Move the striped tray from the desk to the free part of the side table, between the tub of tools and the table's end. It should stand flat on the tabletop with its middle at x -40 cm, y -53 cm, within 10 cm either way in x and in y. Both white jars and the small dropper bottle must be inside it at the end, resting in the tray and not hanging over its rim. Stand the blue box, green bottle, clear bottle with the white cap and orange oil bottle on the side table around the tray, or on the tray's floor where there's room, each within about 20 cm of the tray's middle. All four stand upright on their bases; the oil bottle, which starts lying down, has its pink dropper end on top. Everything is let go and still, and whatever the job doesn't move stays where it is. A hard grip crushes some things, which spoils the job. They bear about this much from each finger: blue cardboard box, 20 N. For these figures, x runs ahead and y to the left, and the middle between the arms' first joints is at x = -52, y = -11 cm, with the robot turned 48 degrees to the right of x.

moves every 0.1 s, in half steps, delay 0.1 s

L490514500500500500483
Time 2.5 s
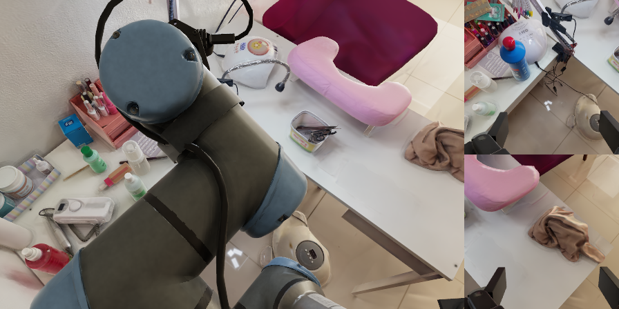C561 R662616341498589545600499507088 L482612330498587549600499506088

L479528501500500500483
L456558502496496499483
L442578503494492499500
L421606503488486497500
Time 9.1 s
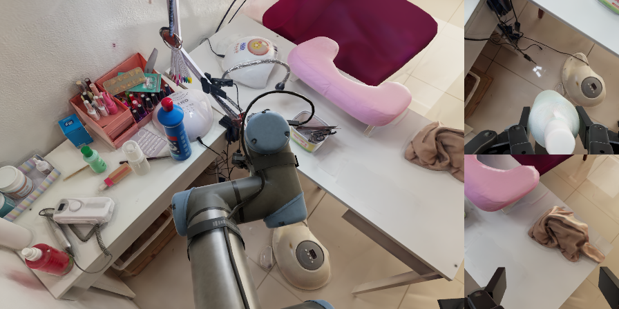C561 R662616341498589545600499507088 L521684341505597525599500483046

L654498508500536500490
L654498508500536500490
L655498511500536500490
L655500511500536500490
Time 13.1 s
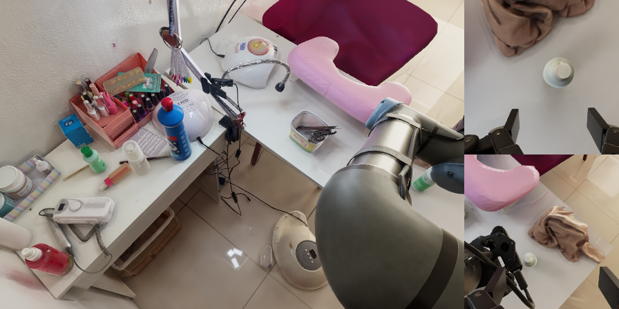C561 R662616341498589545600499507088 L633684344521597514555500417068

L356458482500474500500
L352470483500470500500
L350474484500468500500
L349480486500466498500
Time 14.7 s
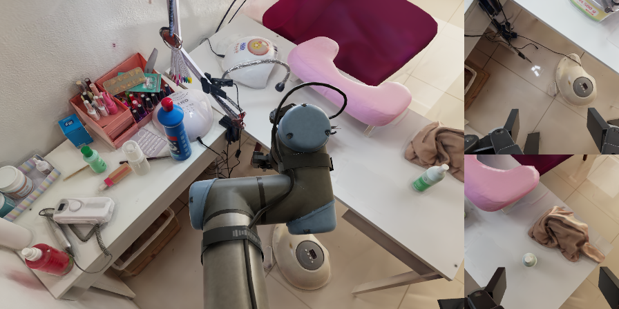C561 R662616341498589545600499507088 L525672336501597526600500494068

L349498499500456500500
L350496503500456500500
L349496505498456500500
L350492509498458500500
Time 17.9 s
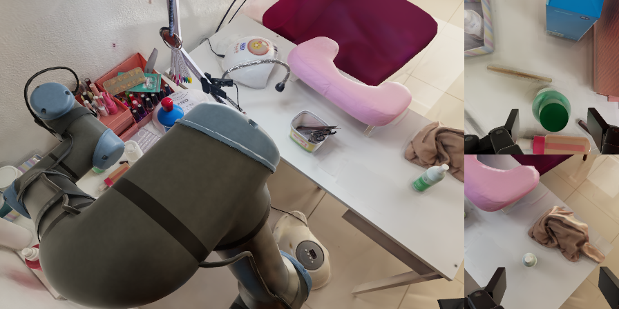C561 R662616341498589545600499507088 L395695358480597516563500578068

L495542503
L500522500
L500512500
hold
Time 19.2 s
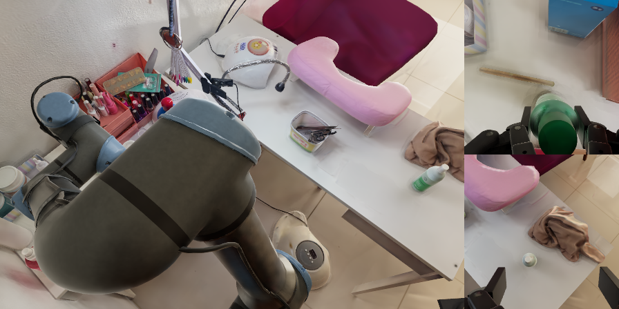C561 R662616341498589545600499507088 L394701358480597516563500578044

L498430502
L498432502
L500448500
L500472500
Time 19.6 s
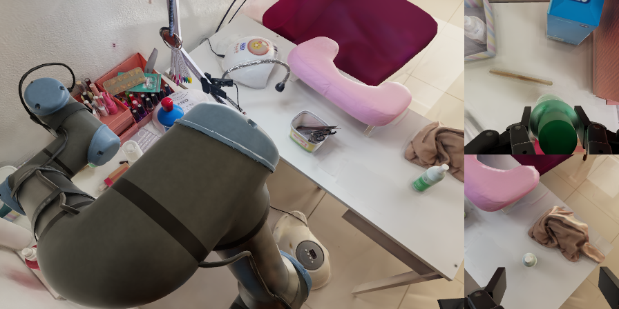C561 R662616341498589545600499507088 L394691358480597516563500578044

L500486500
L498496502
hold
hold
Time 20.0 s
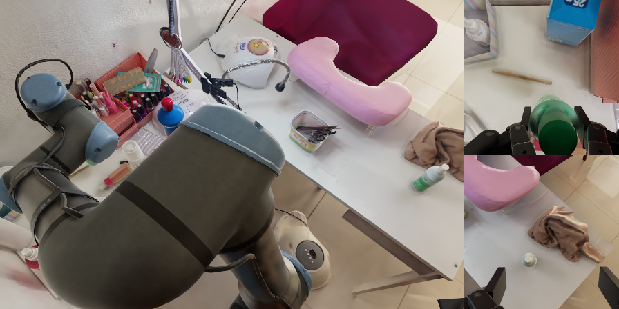C561 R662616341498589545600499507088 L394689358480597516563500578044

hold
hold
L511490488
L520484476502502500490
L547468447500504500490
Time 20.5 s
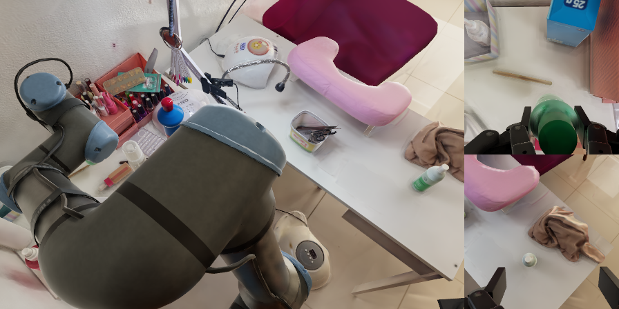C561 R662616341498589545600499507088 L395687358480597516563500578044

L565458431500506500490
L595448417500508500490
L609450416500508500490
L629460427500510500490
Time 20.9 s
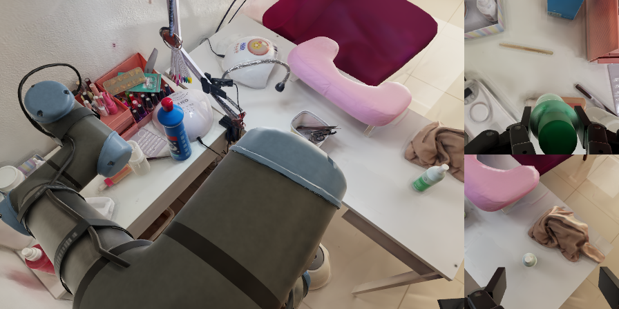C561 R662616341498589545600499507088 L408680345481597517566500575044

L636470441500510500490
L649486466500512500490
L652494481500512500490
L656504500500512500490
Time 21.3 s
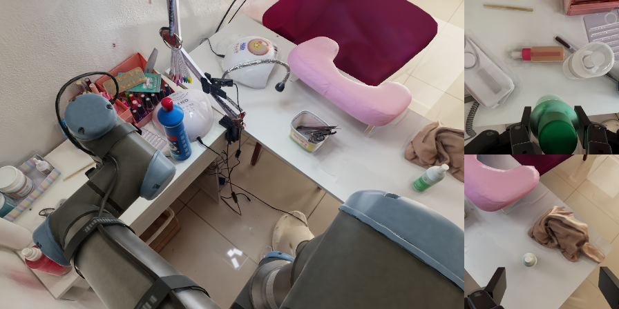C561 R662616341498589545600499507088 L432675336482597518571500571044

L655508504500512500490
L655512511500514500490
L654512510500514500490
L655510513500514500490
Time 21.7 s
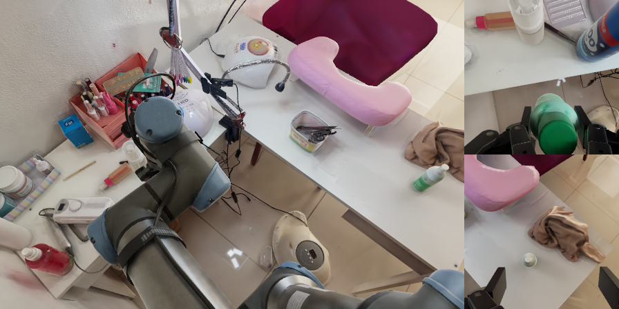C561 R662616341498589545600499507088 L460676337483596520576500565044

L655508513500514500490
L655508511498514500490
L654510510498514500490
L655510513498514500490
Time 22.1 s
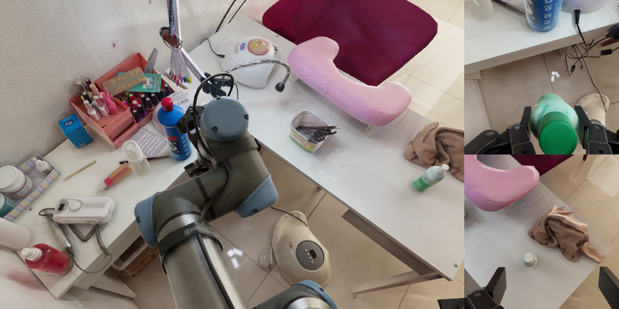C561 R662616341498589545600499507088 L488677339485597521581500558044

L655508515500516500490
L654506518502516500490
L652508518502516500490
L651510520500514500490
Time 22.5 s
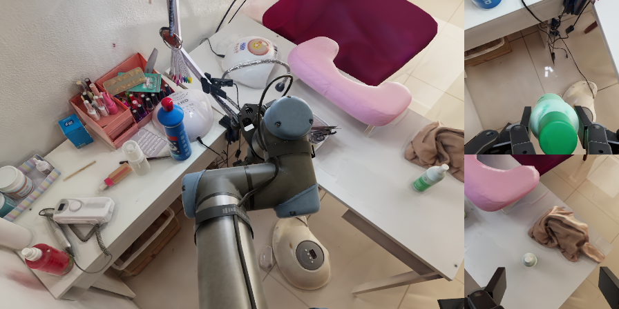C561 R662616341498589545600499507088 L516678342487597522587500550044

L653510520500514500490
L653512522500514500490
L653512522500516500490
L652516526500516500490
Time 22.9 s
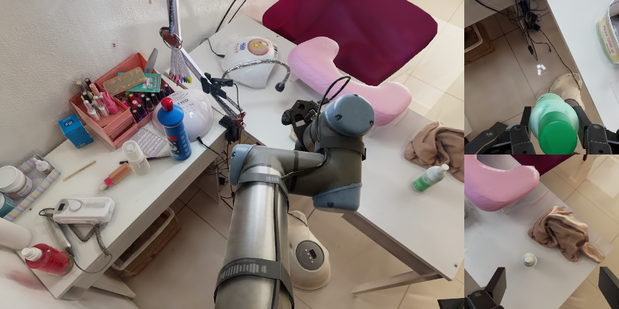C561 R662616341498589545600499507088 L543680345489597523591500542044

L652516526500514500490
L652518528500512500490
L652520528500512500490
L649524530500514500490
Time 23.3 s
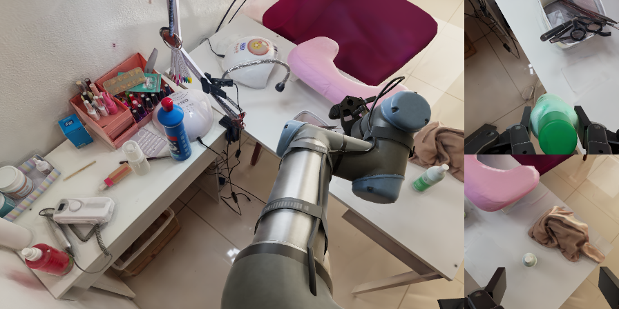C561 R662616341498589545600499507088 L570682350491597524594500534044

L649528530500514500490
L647532531500512500490
L647536531500510500490
L644548533500510500490
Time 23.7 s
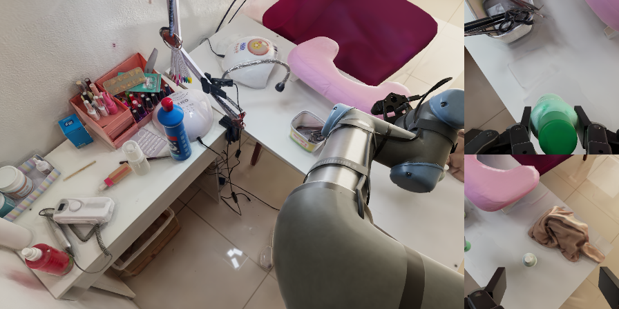C561 R662616341498589545600499507088 L597687356493597525597500526044

L640554534500508500490
L622570530498508500490
L605580524498506502490
L562580514
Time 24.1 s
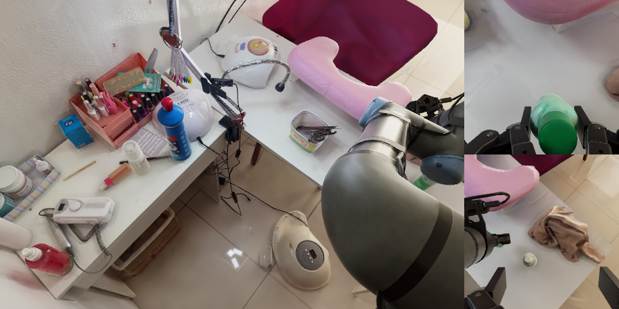C561 R662616341498589545600499507088 L621697362495597525598500521044

L535572508500502500490
L508552502
L502544498
L500522498
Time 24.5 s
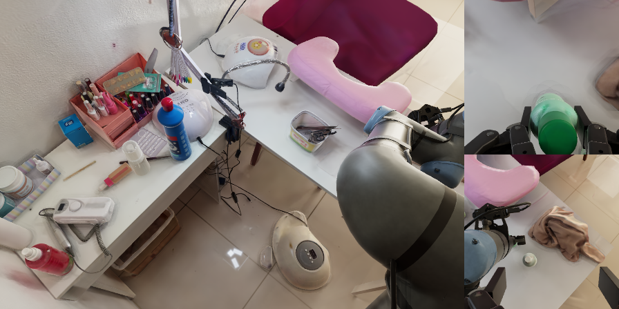C561 R662616341498589545600499507088 L628708364495597525598500520044

L500514498
L500504498
L500504498
L500504498
L500504498
L500504498
hold
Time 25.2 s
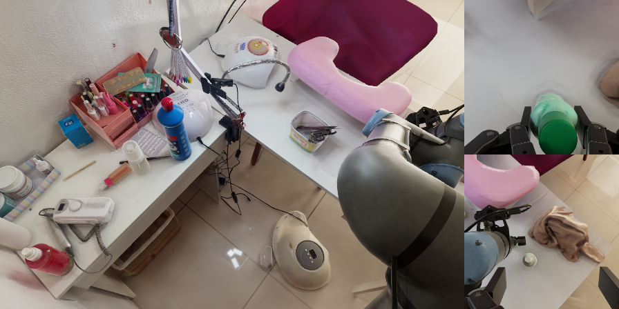C561 R662616341498589545600499507088 L628710363495597525598500519044

hold
hold
hold
L500500500500500500532
L500500500500500500532
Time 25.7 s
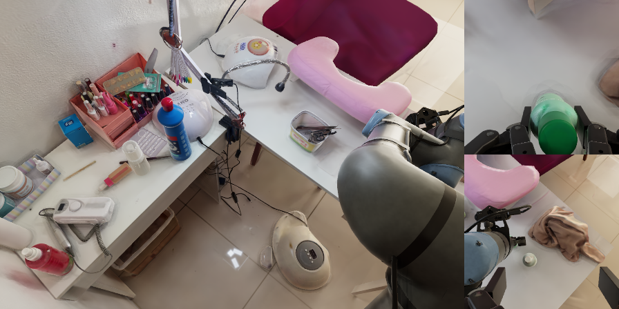C561 R662616341498589545600499507088 L628710363495597525598500519044

L501482496500500500532
L502464490500500500526
L502428482500500500514
L503404478
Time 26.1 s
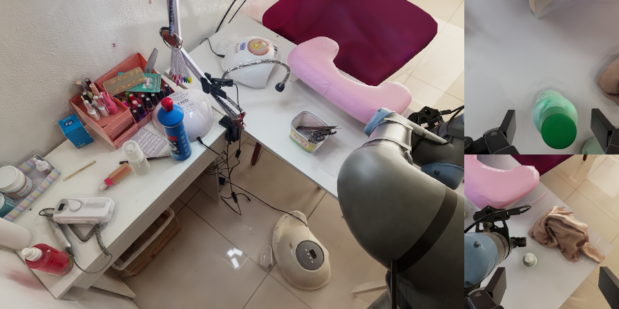C561 R662616341498589545600499507088 L628707362495597525598500519076

L479396477
L454406477
L406420481502500500500
L379430483
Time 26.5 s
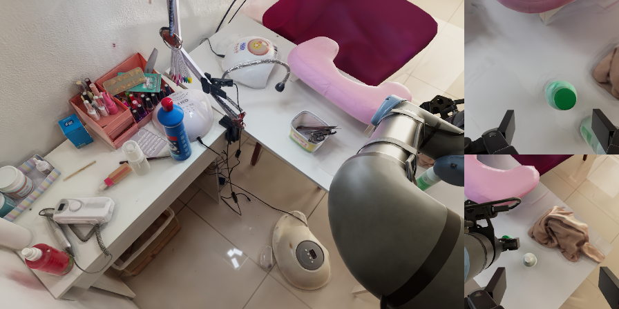C561 R662616341498589545600499507088 L623691358495597525598500519076

L354444485504500501500
L351454489506500501500
L346466492506500501500
L344472493506500501500
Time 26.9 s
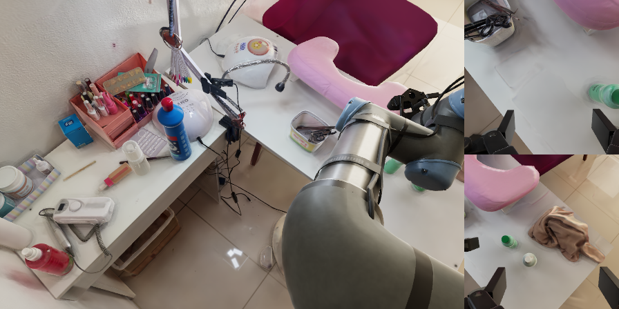C561 R662616341498589545600499507088 L598682355494596527598500519076

L343478495
L343482495506498501500
L343482495506498501500
L344484493508498502500
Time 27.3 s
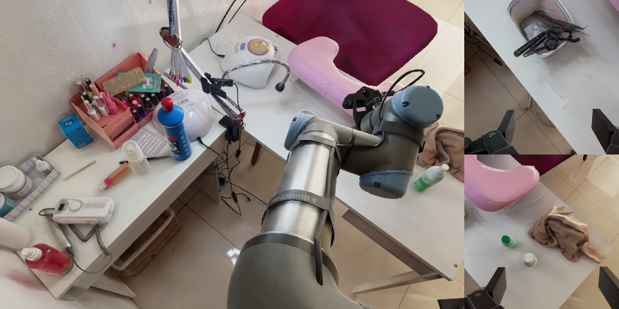C561 R662616341498589545600499507088 L566678354493595530598501520076

L344486493506500499500
L343488495506500499500
L343490495506500501500
L343490495508498502500
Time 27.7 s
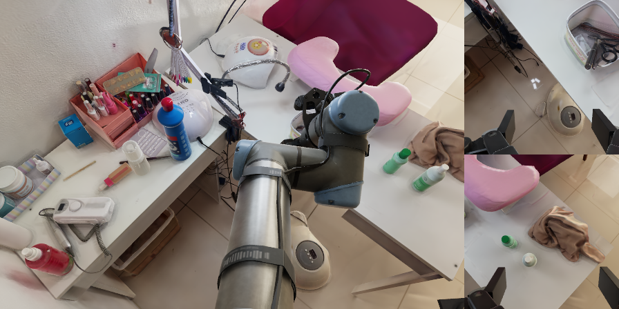C561 R662616341498589545600499507088 L541676353493594533598500520076

L344492493508498502500
L343490495508498502500
L341490495506500501500
L341490495506500501500
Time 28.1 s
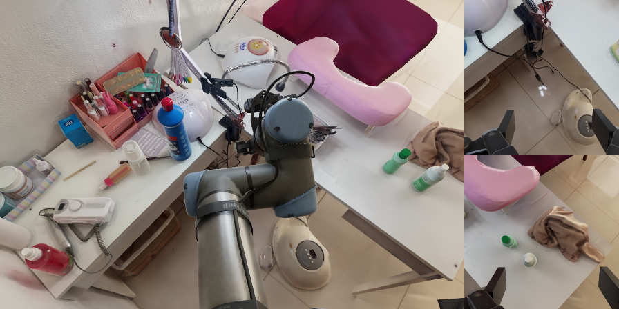C561 R662616341498589545600499507088 L513675352492592537598500521076

L341490495506500501500
L343492495506498501500
L343488497508498502500
L343488497508498502500
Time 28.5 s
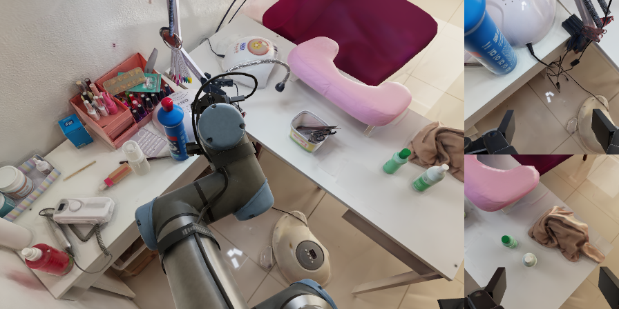C561 R662616341498589545600499507088 L485673351491591541598500521076

L343486497508500502500
L342486501506500501500
L343488503506500501500
L342490507
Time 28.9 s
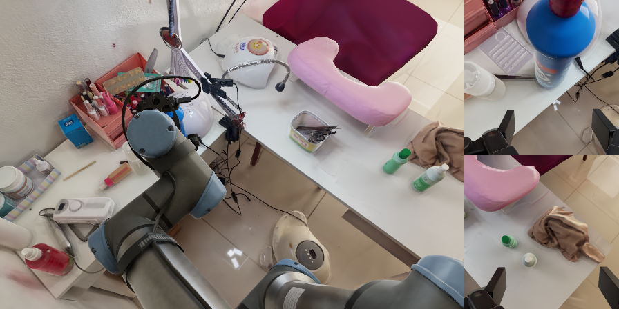C561 R662616341498589545600499507088 L457671351490589545598500521076

L342496511506498501500
L344502518
L346514527506498501500
L347520533
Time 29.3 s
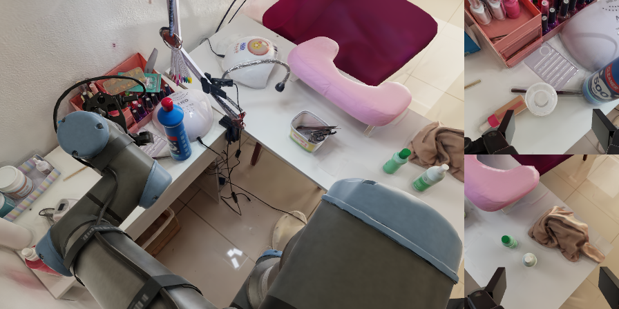C561 R662616341498589545600499507088 L429671353490588547598500522076

L351534540506500501500
L354542545
L362554555
L366560558502498500500
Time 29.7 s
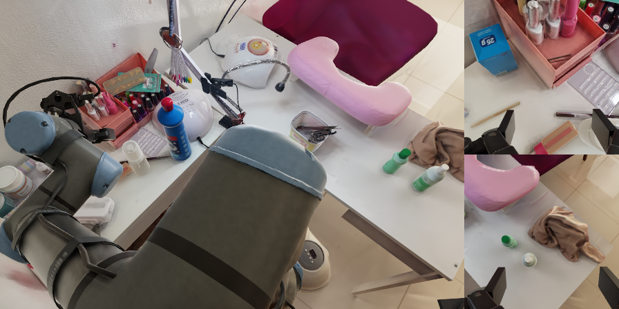C561 R662616341498589545600499507088 L402678361489586549598500522076

L382564559
L393564556
L424548544
L447536533
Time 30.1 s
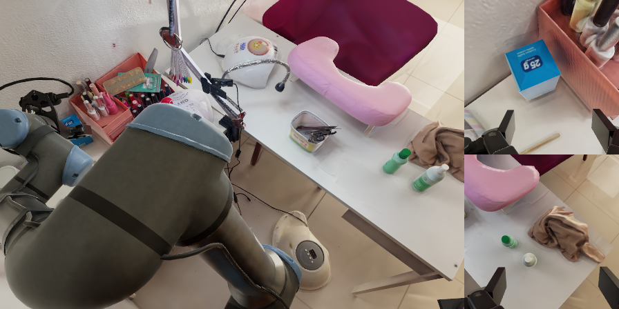C561 R662616341498589545600499507088 L382689371489586550597499523076

L476516515
L488506508
hold
L498496502
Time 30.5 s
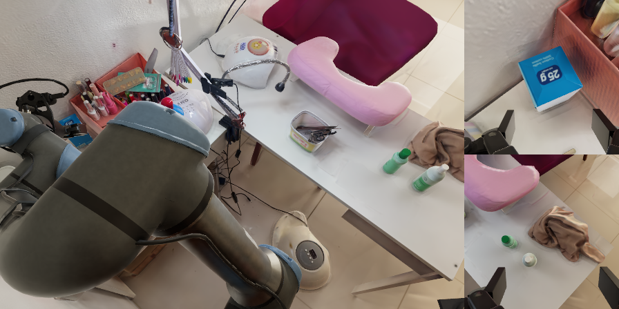C561 R662616341498589545600499507088 L377693374489586550597499523076

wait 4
L499510506
L497520512
L497540524
L495554532
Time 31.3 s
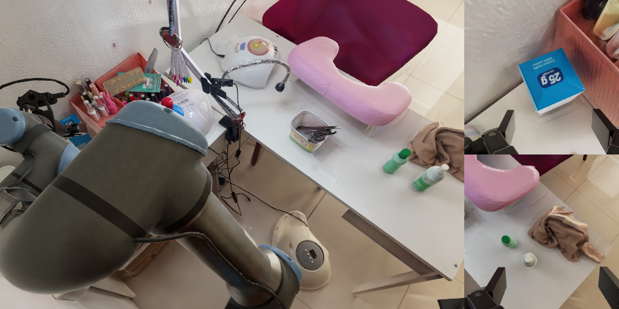C561 R662616341498589545600499507088 L377695376489586550597500523076

L494564538
L492564537
L493552529
L495538521
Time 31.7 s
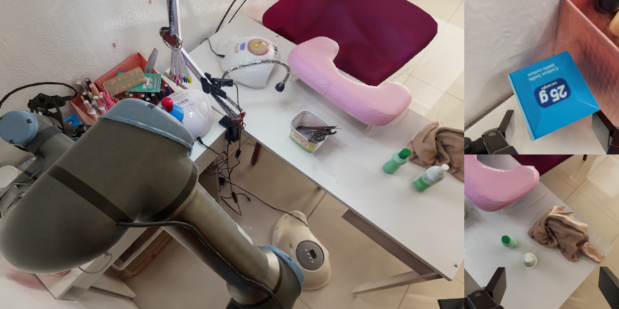C561 R662616341498589545600499507088 L376705382489586550597500523076

L498520510
L499510506
L498502500
hold
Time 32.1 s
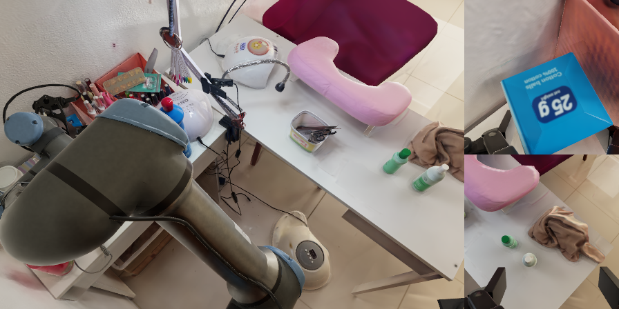C561 R662616341498589545600499507088 L375708384489586550597500523076

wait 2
L497502493
L494502488
L494502482500494500500
L492498482500490500500
L492498480500486500500
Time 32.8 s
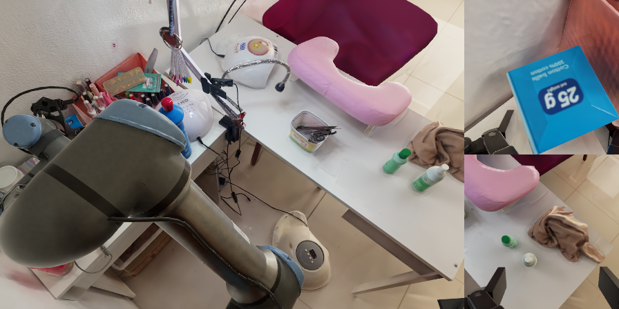C561 R662616341498589545600499507088 L374709382488586550597499524076

L492498482500486500500
L492498480500486500500
L492496482500488502500
L495496487500494502500
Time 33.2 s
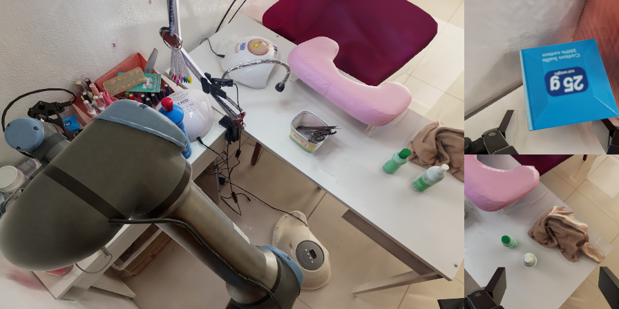C561 R662616341498589545600499507088 L373709378484586548595499533076

L499498496
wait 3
L503490505
L506482512
L503468523504496501500
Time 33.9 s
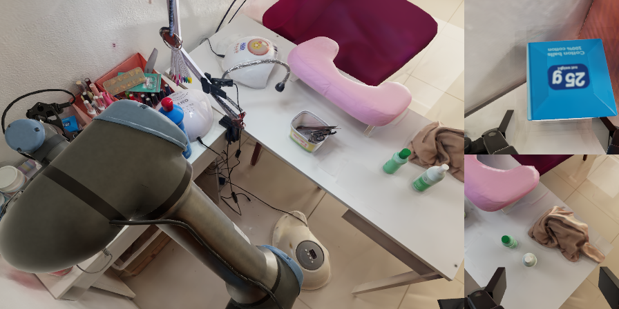C561 R662616341498589545600499507088 L373708378482586548594500534076

L497458532506492501500
L493460531506492501500
L492466527503494503500
L495482513
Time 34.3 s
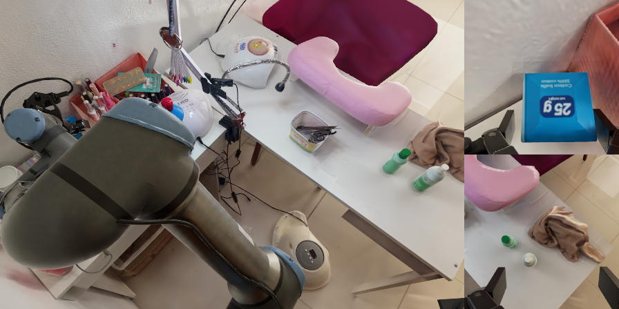C561 R662616341498589545600499507088 L372702383480584550593500538076

L499490506
L500496500
hold
hold
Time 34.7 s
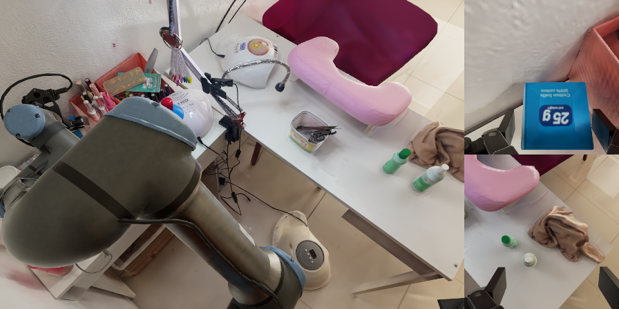C561 R662616341498589545600499507088 L372701384479584550592500539076

hold
L500498500500500500482
L500498500500500500482
L500500500500500500482
hold
